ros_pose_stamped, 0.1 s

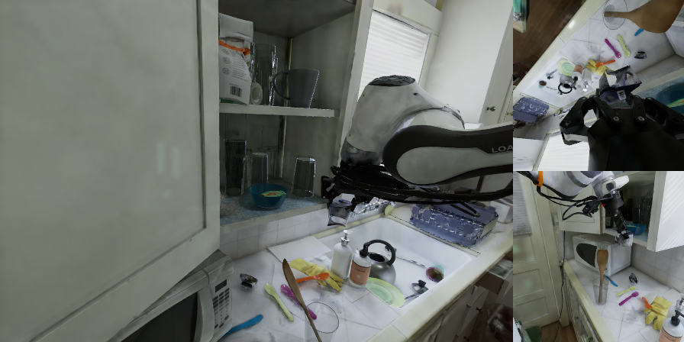R 490 -75 581, 26 -34 -90, 82 58 2, 60. Camera 298 494 825, 65 -71 -27, -73 -68 5
pose: {position: {x: 0.4903, y: -0.0751, z: 0.5815}, orientation: {x: 0.450, y: 0.865, z: -0.093, w: 0.201}}
gripper: {position: 0.0596}

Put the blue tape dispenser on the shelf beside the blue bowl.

pose: {position: {x: 0.5401, y: -0.0605, z: 0.6220}, orientation: {x: 0.391, y: 0.895, z: -0.086, w: 0.196}}
gripper: {position: 0.0201}
